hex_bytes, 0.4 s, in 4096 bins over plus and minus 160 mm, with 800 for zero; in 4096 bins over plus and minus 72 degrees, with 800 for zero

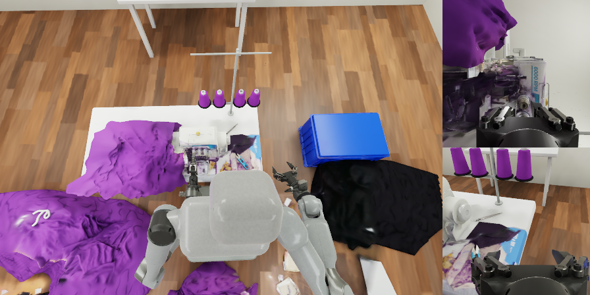R 339 1190 288, -24 60 77, 96 0 30, 89. L -148 1223 350, -3 0 100, 0 -100 0, 27. Camera 1403, 1 95 31, 100 -1 0

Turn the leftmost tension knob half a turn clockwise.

800800800800800800000803808800800800800EC1
